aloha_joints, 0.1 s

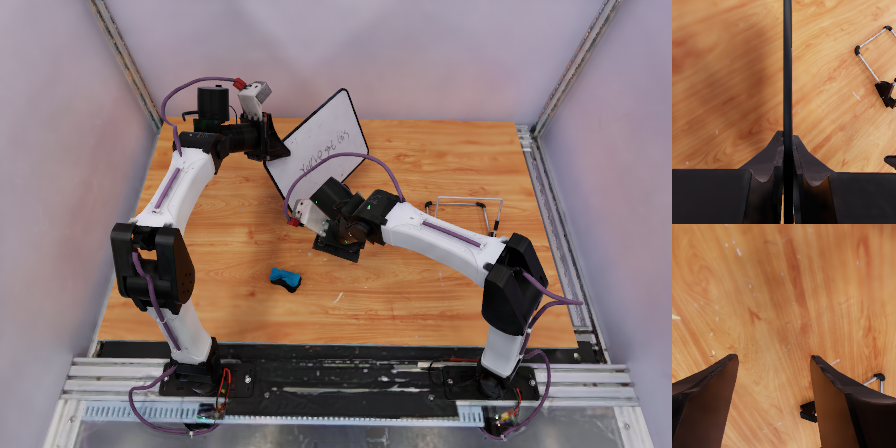R joints 53 105 89 -48 8 -27, 281 4 130, 36 27 -89, 92 -25 30, 55. L joints -6 102 91 -25 40 -3, 458 150 234, 55 -70 -45, -56 -71 43, 5. Camera -169 29 956, 51 0 -86, 1 -100 0
[-0.097, 1.777, 1.588, -0.440, 0.703, -0.048, 0.06, 0.932, 1.829, 1.559, -0.839, 0.142, -0.468, 0.64]

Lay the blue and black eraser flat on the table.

[-0.097, 1.777, 1.588, -0.440, 0.703, -0.048, 0.00, 0.979, 1.918, 1.638, -0.871, 0.084, -0.357, 0.63]
